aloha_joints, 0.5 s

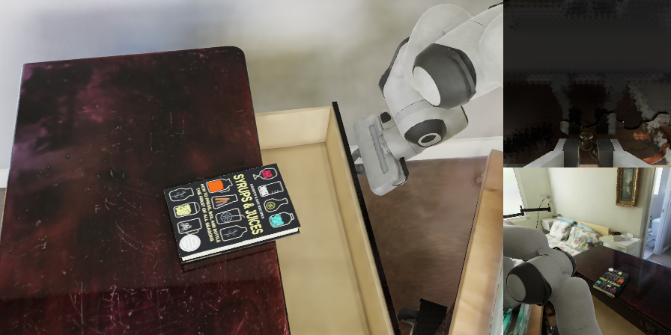R joints -40 88 -13 -81 102 117 -119, 404 -348 -232, 69 39 -60, 49 -87 0, 13. Camera 292 556 978, 22 -54 -81, -93 -38 0
[-0.701, 1.537, -0.234, -1.419, 1.786, 2.041, -2.072, 0.16]

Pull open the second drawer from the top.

[-0.758, 1.529, -0.213, -1.423, 1.735, 2.056, -2.082, 0.00]
